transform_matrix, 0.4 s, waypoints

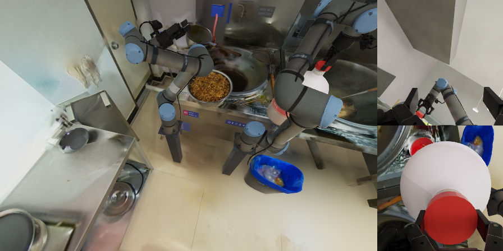R 305 -563 475, 0 0 -100, -97 25 0, 68. L 190 174 671, 35 -82 45, -82 -4 57, 87. Camera -591 -35 1016, 52 16 -84, 25 -97 -2
right matrix: -0.253 -0.968 -0.003 0.305 -0.968 0.253 0.003 -0.563 -0.003 0.004 -1.000 0.475; gripper: 0.068
left matrix: 0.450 -0.823 0.346 0.190 0.565 -0.037 -0.824 0.174 0.692 0.567 0.448 0.671; gripper: 0.087

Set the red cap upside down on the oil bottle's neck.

right matrix: -0.252 -0.968 -0.003 0.305 -0.968 0.252 0.003 -0.563 -0.002 0.003 -1.000 0.461; gripper: 0.028
left matrix: 0.459 -0.817 0.348 0.190 0.567 -0.032 -0.823 0.175 0.684 0.576 0.449 0.671; gripper: 0.088
